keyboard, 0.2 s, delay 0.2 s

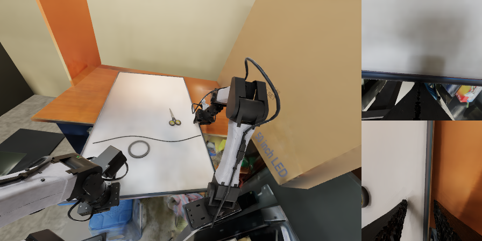R 187 532 595, -31 91 27, 95 28 14, 43. L -161 544 143, 4 100 3, 97 -5 24, 0. Camera 566, 10 66 74, 99 -16 0

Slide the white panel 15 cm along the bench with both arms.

R> x1
